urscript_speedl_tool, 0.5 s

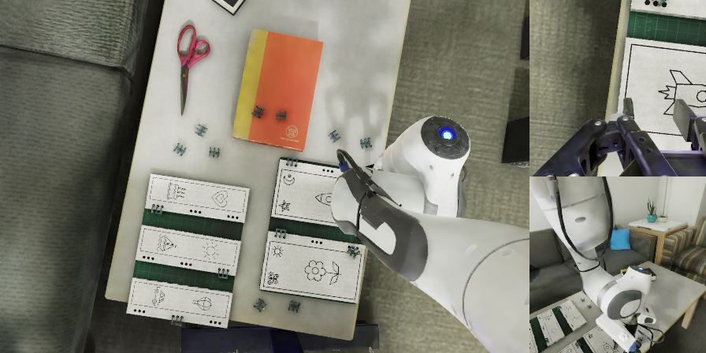R 259 900 -4, -4 97 -25, -100 -3 5, 42. Camera 965, 5 100 5, 100 -5 0

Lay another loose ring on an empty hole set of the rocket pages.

speedl(in_tool([-0.137, -0.012, -0.031, 0.07, -0.30, -0.26]), a=5)
rq_move(133)
